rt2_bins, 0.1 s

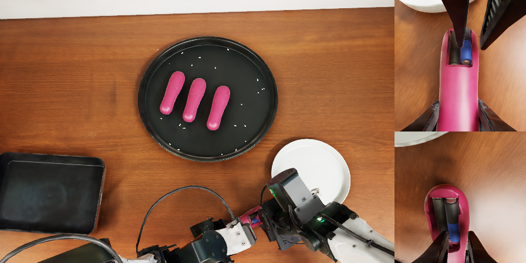R 167 -82 41, 15 38 -92, -87 -38 -30, 17. L 150 -16 29, 47 -60 -64, -87 -45 -21, 31. Camera 29 37 925, 37 3 -93, 0 -100 -3

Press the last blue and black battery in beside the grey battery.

0 128 128 130 129 127 129 210 128 128 128 128 128 128 208
